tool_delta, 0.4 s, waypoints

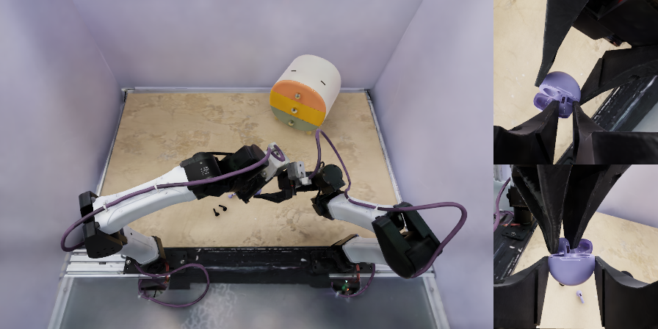R 36 726 330, -98 -13 -13, -9 -24 97, 49. L 23 707 317, 49 79 38, 56 5 -83, 16. Camera 951, 1 87 49, 100 -1 0

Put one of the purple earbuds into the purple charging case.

R500500500500500500458 L500501504500500500493
